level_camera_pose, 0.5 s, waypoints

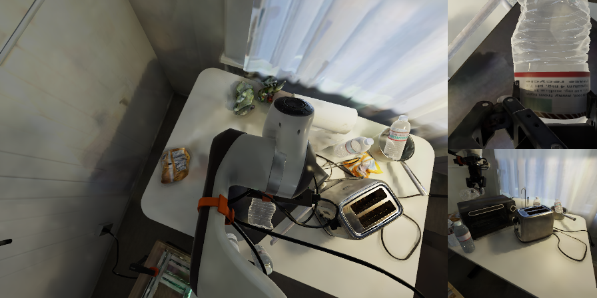R 123 627 4, 1 91 -42, -98 8 15, 62. Camera 898, -1 98 21, 100 1 0
R531657251501591458402508515062

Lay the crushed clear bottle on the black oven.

R540661254489590459406504535021
